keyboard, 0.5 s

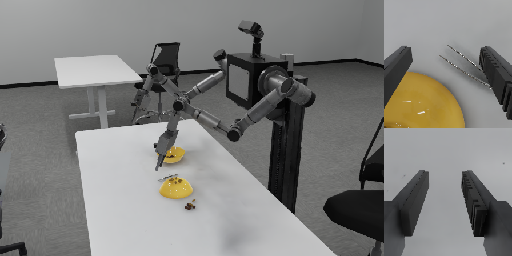R -332 716 2078, -40 91 -14, -33 0 94, 24. L -154 786 1633, -31 95 -1, 25 8 97, 49. Camera 869, 0 34 94, 100 0 0

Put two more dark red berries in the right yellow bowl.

L> d51 f14 s151 i6 q41 l6
